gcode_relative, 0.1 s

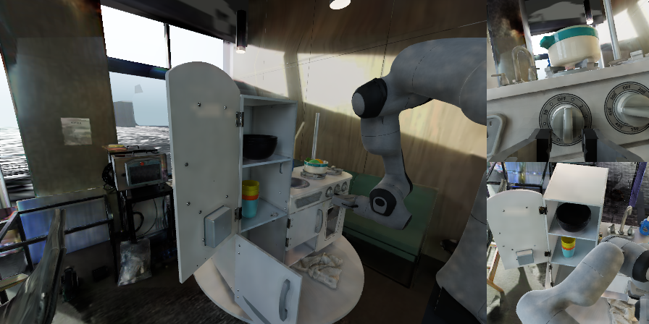R 462 -396 395, 100 -5 1, -5 -98 -19, 26. Camera 63 485 755, 77 -59 -23, -60 -80 2

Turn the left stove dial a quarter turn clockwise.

G91 G1 X0.3 Y-0.2 Z0.1 A0.0 B0.0 C0.0 S27.9
